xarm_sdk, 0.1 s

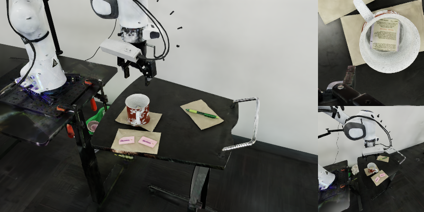R 487 -75 181, 0 0 -100, -97 24 0, 88. Camera 837 -791 705, -27 73 -63, 94 35 0
arm.set_servo_cartesian([487.4, -74.8, 180.6, 179.8, -0.1, -103.7])
arm.set_gripper_position(850)

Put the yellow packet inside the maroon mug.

finish()
